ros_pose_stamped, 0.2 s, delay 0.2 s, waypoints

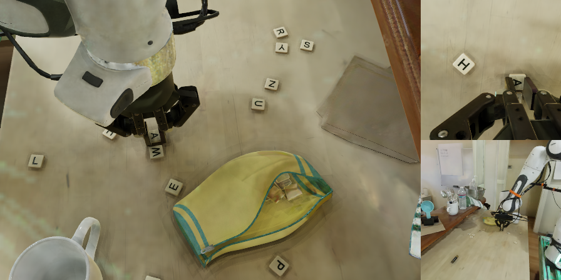R 412 -114 15, 0 -1 -100, 98 22 0, 17. Camera 503 -414 564, -2 47 -88, 100 1 -2
pose: {position: {x: 0.4116, y: -0.1137, z: 0.0151}, orientation: {x: 0.626, y: 0.780, z: -0.003, w: 0.000}}
gripper: {position: 0.0173}

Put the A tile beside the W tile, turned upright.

pose: {position: {x: 0.4097, y: -0.1177, z: 0.0131}, orientation: {x: 0.628, y: 0.779, z: -0.004, w: 0.000}}
gripper: {position: 0.0000}
